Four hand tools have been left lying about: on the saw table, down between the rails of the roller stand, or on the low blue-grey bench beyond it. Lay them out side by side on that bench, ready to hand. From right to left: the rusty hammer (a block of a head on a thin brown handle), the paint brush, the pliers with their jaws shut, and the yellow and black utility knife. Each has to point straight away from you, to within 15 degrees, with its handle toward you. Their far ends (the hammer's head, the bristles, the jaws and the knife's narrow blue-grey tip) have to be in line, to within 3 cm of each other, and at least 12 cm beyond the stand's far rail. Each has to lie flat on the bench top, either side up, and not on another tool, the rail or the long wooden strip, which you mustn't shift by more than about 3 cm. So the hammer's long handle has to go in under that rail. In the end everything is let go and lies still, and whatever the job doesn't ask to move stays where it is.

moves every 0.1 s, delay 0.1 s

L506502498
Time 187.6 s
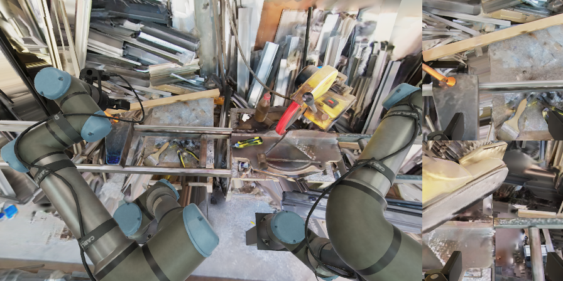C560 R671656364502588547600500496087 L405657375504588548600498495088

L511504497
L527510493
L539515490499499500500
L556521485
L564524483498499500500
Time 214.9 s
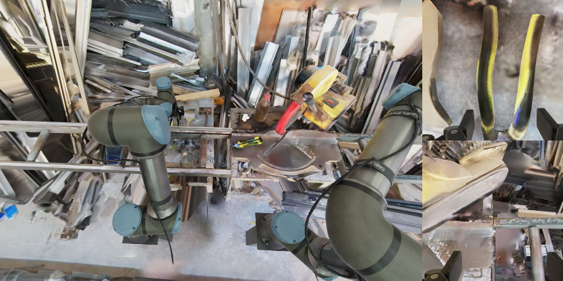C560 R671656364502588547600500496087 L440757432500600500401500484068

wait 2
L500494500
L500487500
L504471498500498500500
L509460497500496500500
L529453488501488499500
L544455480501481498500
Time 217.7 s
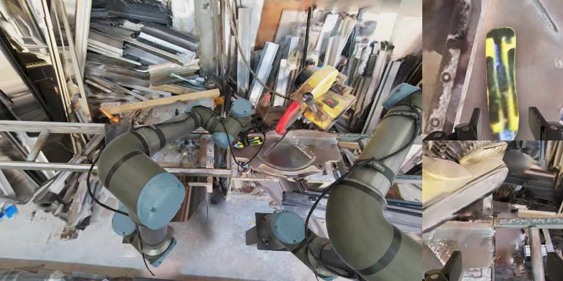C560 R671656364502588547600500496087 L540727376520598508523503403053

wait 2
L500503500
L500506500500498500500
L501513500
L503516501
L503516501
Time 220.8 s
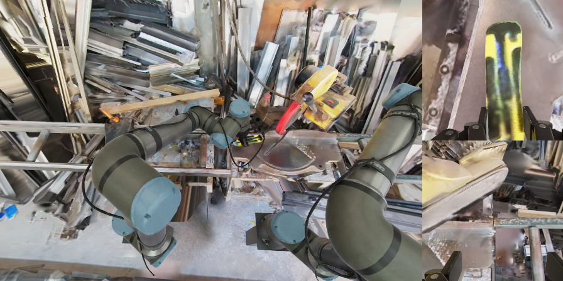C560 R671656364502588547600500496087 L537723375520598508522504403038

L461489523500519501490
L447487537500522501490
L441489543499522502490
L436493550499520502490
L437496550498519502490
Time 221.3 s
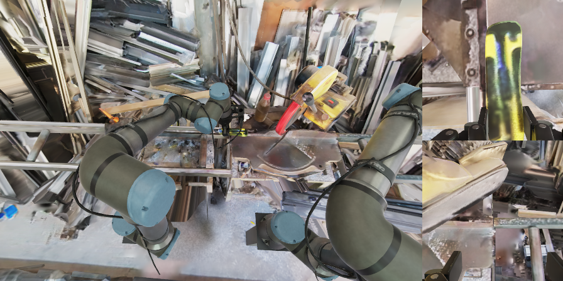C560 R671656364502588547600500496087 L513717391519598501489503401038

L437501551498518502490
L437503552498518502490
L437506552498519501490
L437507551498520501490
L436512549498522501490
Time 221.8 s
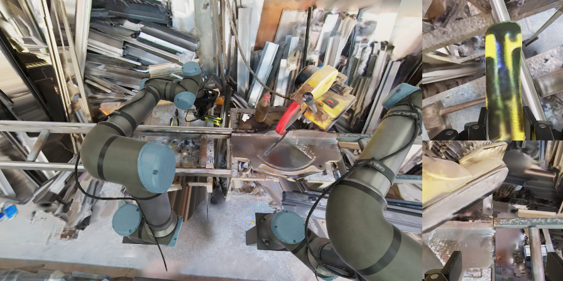C560 R671656364502588547600500496087 L483718413516598493460500408038

L435515548498524502490
L434522543499529501490
L433526539499532500490
L431531533499538499490
L430533530499541499490
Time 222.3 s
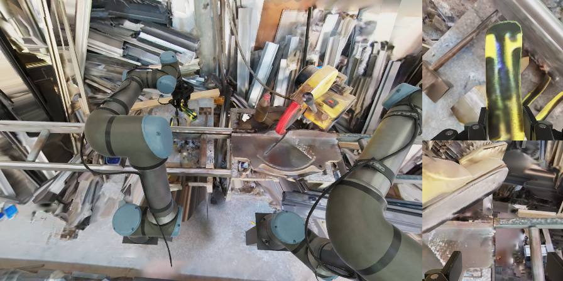C560 R671656364502588547600500496087 L452727432510598486423499437038

L430536522499545497490
L430538516499545496490
L442539505498538496490
L453540498498530497490
L475537495499516499490
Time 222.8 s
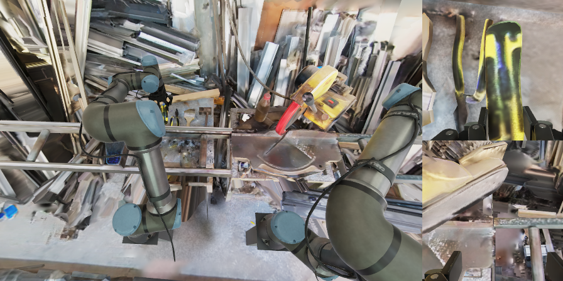C560 R671656364502588547600500496087 L424744437504598480400503495038

L487534498500508500490
L498526500
L500521501
L500512500
L500508499
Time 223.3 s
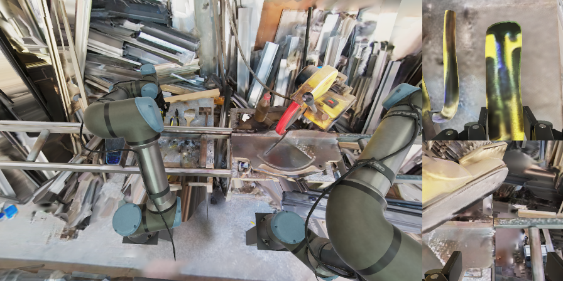C560 R671656364502588547600500496087 L420754437503598480400503502038

L501504499499500500515
L501503499499500500515
L501502499499500500515
L500502499500500500509
L500502499
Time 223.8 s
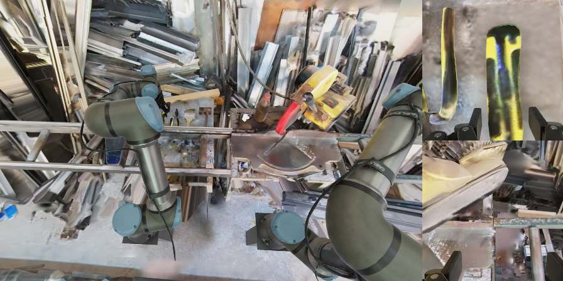C560 R671656364502588547600500496087 L420755437503598479400503502053

hold
hold
hold
L500495501
L500489502
L502473505
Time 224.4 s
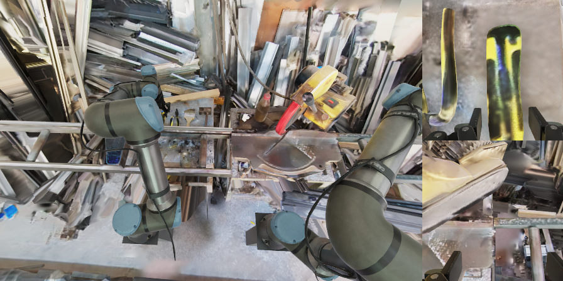C560 R671656364502588547600500496087 L420754437503598479400503502053

L504460506502500500500
L514446503505500500534
L523441498508500501534
L531438493511500501533
L532441491511500501520
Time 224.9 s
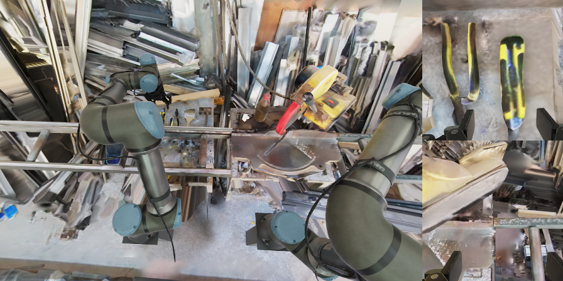C560 R671656364502588547600500496087 L427732437502599487400502502081

L529448491510500501507
L526455493509500501500
L518470494506500501500
L512479497505500500500
L505491499
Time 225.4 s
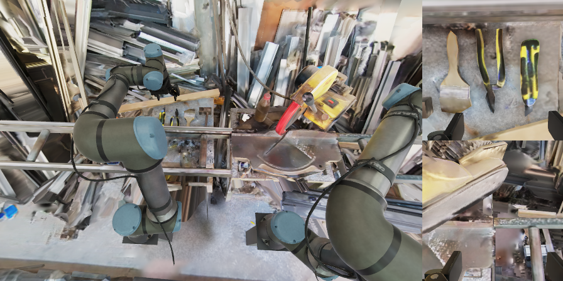C560 R671656364502588547600500496087 L438714434500600499400500502087

L503495499
hold
hold
hold
hold
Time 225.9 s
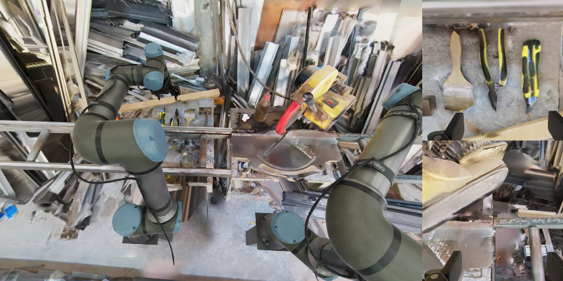C560 R671656364502588547600500496087 L438713434500600500400500502087

hold
hold
hold
hold
hold
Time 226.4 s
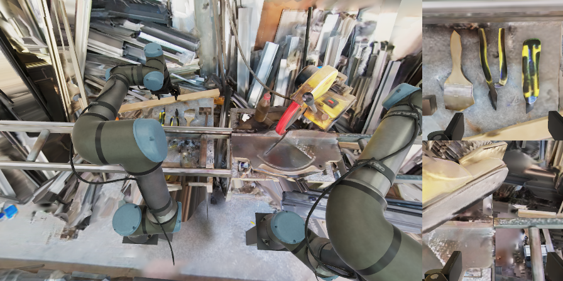C560 R671656364502588547600500496087 L438713434500600500400500502087

hold
hold
hold
hold
hold
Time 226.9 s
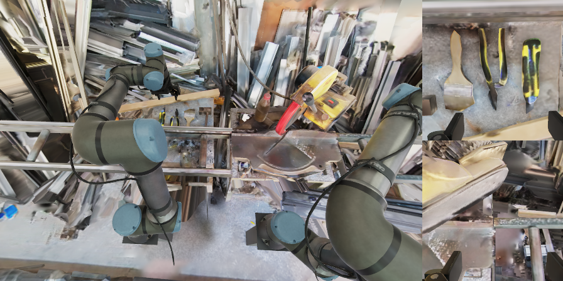C560 R671656364502588547600500496087 L438713434500600500400500502087

done
